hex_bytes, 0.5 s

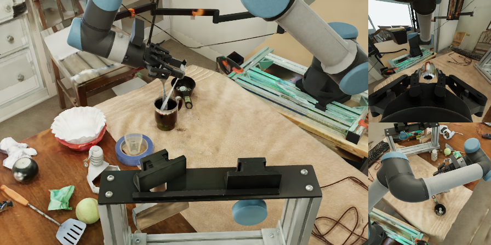R -16 691 1001, 90 42 6, 7 0 -100, 42. Camera 910, 0 67 75, 100 0 0

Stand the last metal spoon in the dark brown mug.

6D77FE86980080A800F90
